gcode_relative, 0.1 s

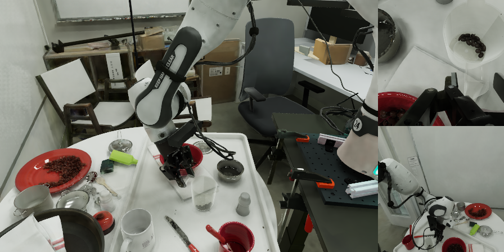R 500 1 79, -45 22 -86, 44 90 0, 46. Camera 434 572 638, 9 -85 -52, -99 -10 0

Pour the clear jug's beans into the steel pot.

G91 G1 X0.0 Y0.0 Z0.0 A0.0 B0.0 C0.0 S46.4
